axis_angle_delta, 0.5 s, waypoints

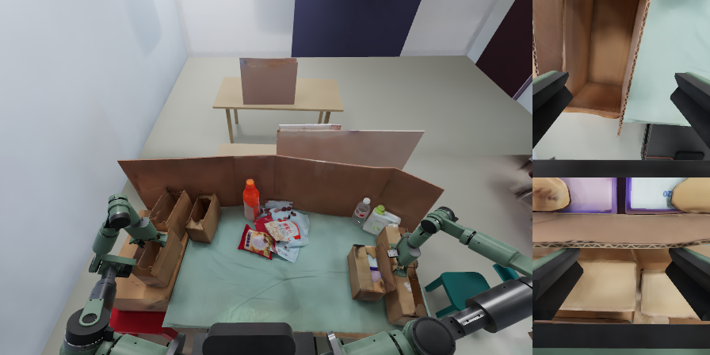R 354 -586 187, 0 1 -100, 100 -10 0, 69. L 414 457 270, 1 0 -100, 4 -100 1, 75. Camera -77 -31 1254, 67 0 -75, -1 -100 -1

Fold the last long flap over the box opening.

right position: 0.0 3.0 -0.5; rotation: -0.16 0.83 0.53 0.6; gripper: 7.0
left position: 0.0 -0.1 0.0; rotation: 0.09 0.32 0.94 0.1
